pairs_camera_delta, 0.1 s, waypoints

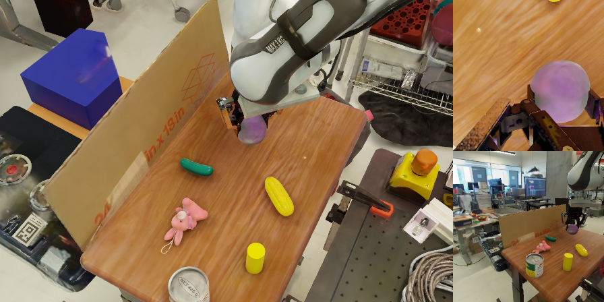R 49 -48 977, -1 62 79, -93 28 -23, 55. Camera 797, 0 -63 -78

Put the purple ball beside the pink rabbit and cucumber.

position x=+2 y=-3 z=-4 rotation rx=-0.7 ry=+0.9 rz=-0.8 grip=-41
